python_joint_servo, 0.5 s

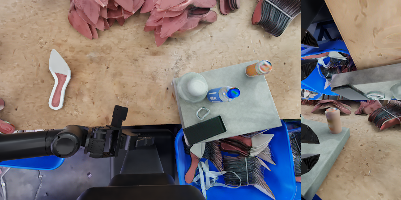R joints 69 -67 -71 -63 -129 81 6, 255 -622 154, 63 39 -68, -56 -39 -74, 19. L joints -59 59 -105 -138 128 12 28, 150 -36 48, -12 -74 -66, -14 -65 75, 23. Camera 300 -7 767, 2 -5 -100, -1 -100 5
right.servo_j([1.196, -1.166, -1.243, -1.093, -2.250, 1.405, 0.102])
right.gripper.move(0.019)
left.servo_j([-1.027, 1.024, -1.828, -2.402, 2.241, 0.215, 0.485])
left.gripper.move(0.023)

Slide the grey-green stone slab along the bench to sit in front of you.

right.servo_j([1.347, -1.389, -1.176, -0.758, -2.088, 1.505, 0.487])
right.gripper.move(0.011)
left.servo_j([-0.863, 0.900, -1.809, -2.345, 2.134, 0.123, 0.392])
left.gripper.move(0.013)
